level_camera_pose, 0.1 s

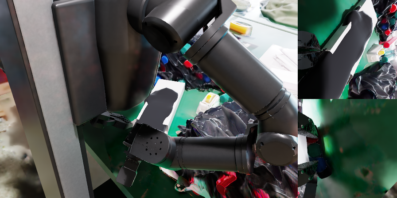R -17 691 737, 2 69 72, -92 -28 29, 50. L -72 693 840, 76 55 33, 40 -1 -92, 1. Camera 716, 0 57 82, 100 0 0
R496673434502569572408472529050 L482673460576555533540499408001

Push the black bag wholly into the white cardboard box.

R496672437502569573408473528050 L482673460577555533540499408000
